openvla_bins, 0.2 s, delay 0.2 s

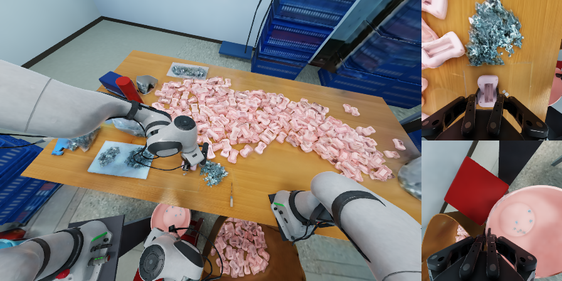R -170 500 608, -5 53 85, -35 -81 48, 7. L -123 136 680, -10 56 82, -12 81 -57, 42. Camera 699, 8 -45 -89

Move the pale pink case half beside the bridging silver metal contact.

128 128 128 128 128 128 0 128 128 128 128 128 128 7
